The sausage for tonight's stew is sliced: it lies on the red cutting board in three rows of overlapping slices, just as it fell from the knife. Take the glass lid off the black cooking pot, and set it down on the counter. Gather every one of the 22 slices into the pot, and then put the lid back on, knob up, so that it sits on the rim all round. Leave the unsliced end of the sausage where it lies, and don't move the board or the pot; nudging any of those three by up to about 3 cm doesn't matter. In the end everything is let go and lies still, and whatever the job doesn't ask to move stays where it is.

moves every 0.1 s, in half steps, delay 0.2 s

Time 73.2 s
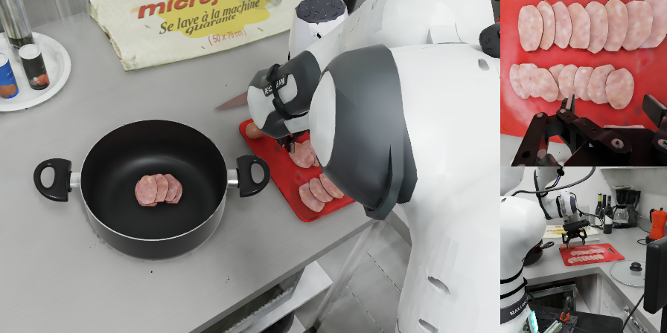C555 R551703409515598508413517453087e546568310

R501534498
R502532499
R502524501
R504522501
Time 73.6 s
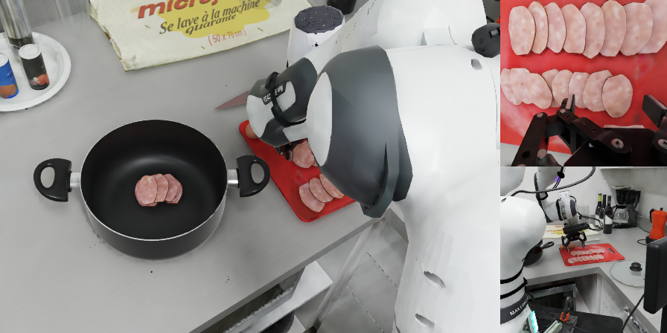C555 R551707407515599507414517452087e546570311

R503524503
R503520503
R505520503
R505518505
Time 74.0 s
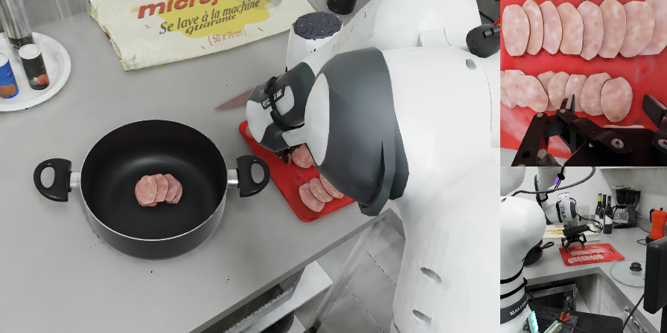C555 R551709407515599507414516452087e546571312

R505514505
R505512505
R507510506
R507510506
